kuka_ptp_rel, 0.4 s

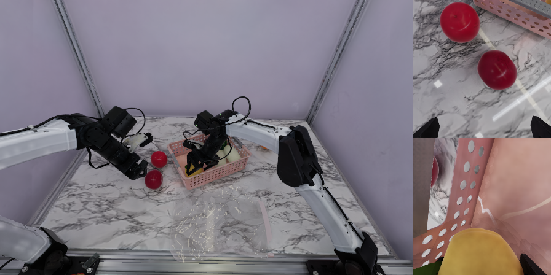R joints 45 144 132 -65 -29 7, 319 36 61, -20 48 -85, 61 -62 -49, 70. L joints -32 79 62 -51 -1 5, 267 237 136, 34 -18 -92, -59 -81 -6, 89. Camera -174 3 648, 76 -1 -65, 1 -100 2

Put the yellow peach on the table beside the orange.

R: PTP_REL {A1 -0.88, A2 -0.96, A3 3.34, A4 -0.47, A5 -0.88, A6 -0.80}
R: GRIP(65.9)
L: PTP_REL {A1 0.06, A2 -0.23, A3 0.14, A4 -0.23, A5 -0.05, A6 -1.32}
L: GRIP(90.3)
